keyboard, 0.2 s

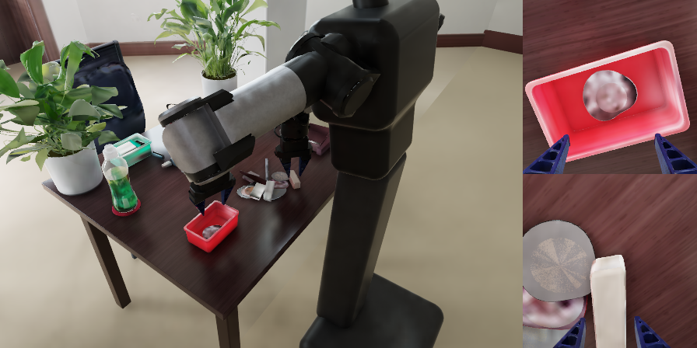R 110 806 1026, 0 100 1, 97 0 23, 38. L -139 732 784, -11 98 13, 77 0 63, 67. Camera 843, 0 62 79, 100 0 0

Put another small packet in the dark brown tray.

R> a1 f5 x1 L> x1
